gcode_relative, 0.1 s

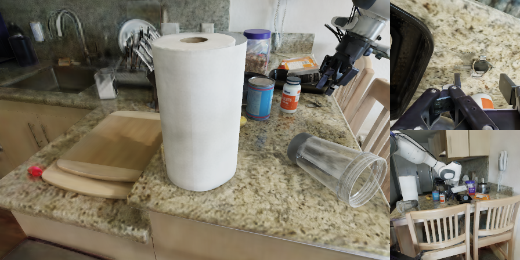R 605 -177 57, 19 32 -93, -85 53 1, 53. Camera 258 589 369, 69 -50 -53, -60 -80 -3

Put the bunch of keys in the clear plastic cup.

G91 G1 X-0.4 Y0.2 Z0.0 A-0.1 B0.0 C-0.6 S52.1
